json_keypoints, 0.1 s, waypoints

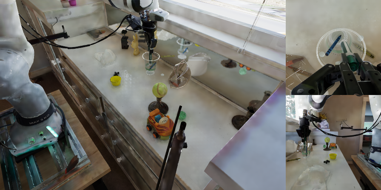R 601 16 139, 5 -2 -100, 34 94 0, 18. Camera 57 -613 587, 45 57 -69, 79 -62 0
{"arm": {"points": [595.1, 19.0, 259.1, 595.0, -1.4, 139.4, 607.7, 33.9, 139.2]}}

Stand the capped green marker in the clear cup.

{"arm": {"points": [595.0, 14.7, 234.8, 598.9, 2.5, 115.1, 605.6, 21.3, 115.1]}}
